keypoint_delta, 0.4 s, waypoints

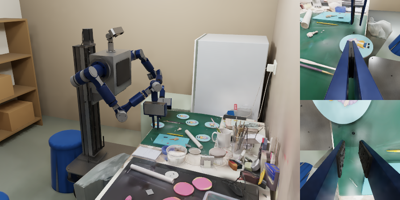R 41 807 1685, 5 100 1, 94 -4 -33, 23. L 79 797 1832, -8 42 -90, -100 1 10, 0. Camera 845, 0 34 94, 100 0 0

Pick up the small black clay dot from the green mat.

R506504508500499496492500501 L502504495493498501493499499
